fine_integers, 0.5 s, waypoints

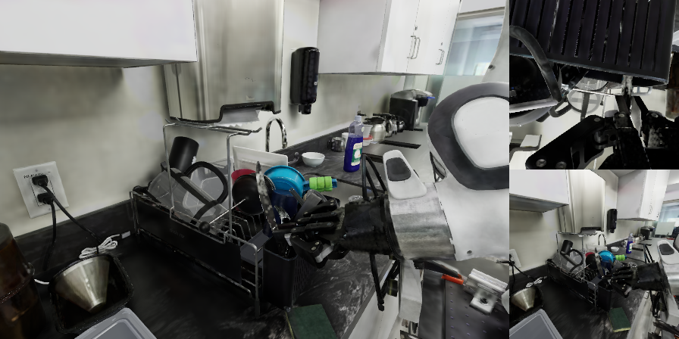R 411 251 332, 91 6 -40, -13 98 -14, 12. Camera 246 559 570, 55 -76 -34, -81 -58 -1
41068,25130,33227,-2211,19753,-536,1172

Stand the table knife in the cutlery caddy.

41366,25524,32903,-2418,19748,-492,0
